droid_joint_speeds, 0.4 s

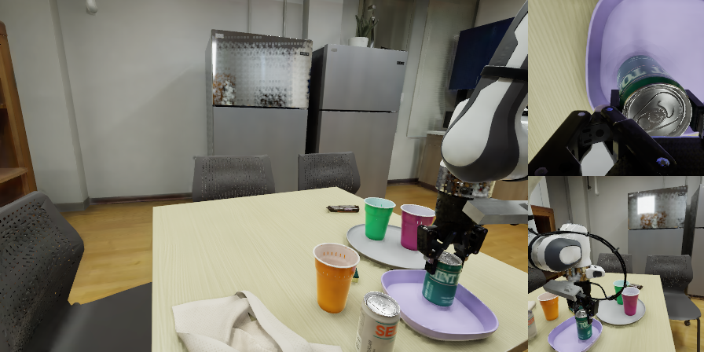R joints -18 13 2 -156 -2 169 -1, 377 -100 84, 0 2 -100, 25 97 1, 59. Camera 94 444 403, 88 -39 -26, -40 -92 3

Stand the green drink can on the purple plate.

[-0.02, 0.00, 0.01, 0.00, -0.03, 0.00, 0.02, 0.66]
